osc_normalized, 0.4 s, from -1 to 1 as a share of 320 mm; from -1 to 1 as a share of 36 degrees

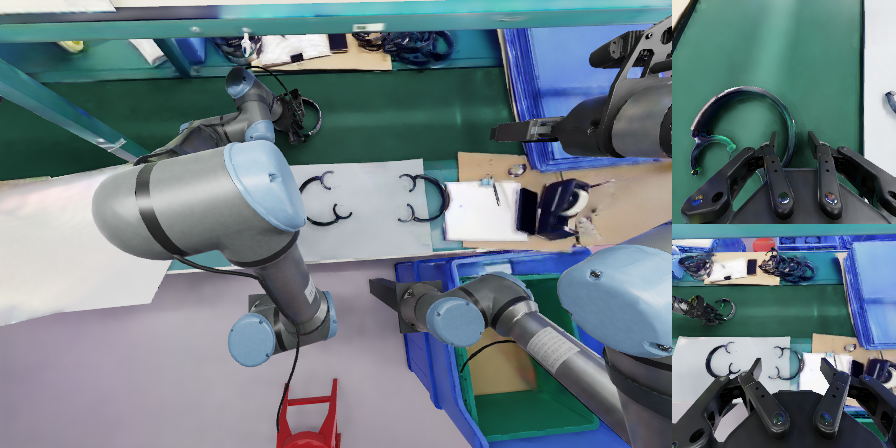R 379 -308 429, 49 1 -87, 0 -100 -1, 87. L 654 122 20, 7 -43 -90, -99 -17 0, 50. Camera 166 53 799, 17 -4 -98, -7 -100 3

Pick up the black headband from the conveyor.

[0.000, 0.000, 0.000, 0.000, 0.000, 0.000, -1.00, -0.001, -0.002, -0.004, 0.001, -0.004, 0.000, 0.83]
